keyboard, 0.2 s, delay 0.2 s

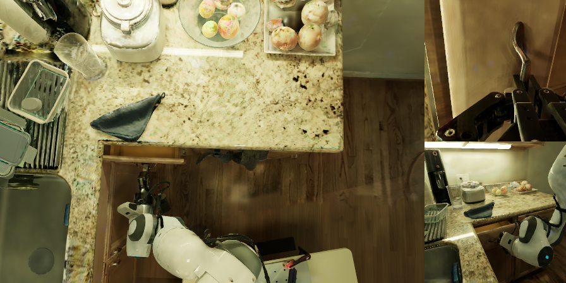R -259 1168 28, -4 44 90, 2 90 -44, 10. Camera 1044, 1 99 12, 100 -1 0

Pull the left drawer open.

> a1 s20 x10
